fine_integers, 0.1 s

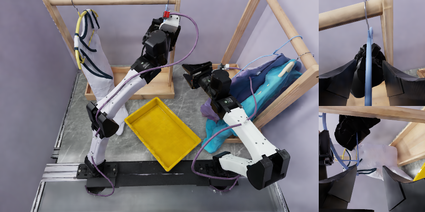R 362 -129 368, 92 38 -13, -5 -21 -98, 55. L 483 -28 496, 98 -15 16, -11 -97 -20, 56. Camera -176 7 952, 52 -2 -86, -2 -100 1
36177,-12888,36822,-15816,8710,-9912,5467,48317,-2776,49607,-19740,3503,-23645,5632

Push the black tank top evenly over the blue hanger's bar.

36176,-12890,36815,-15830,8693,-9929,5576,47300,-2591,49771,-19962,3396,-23587,5644
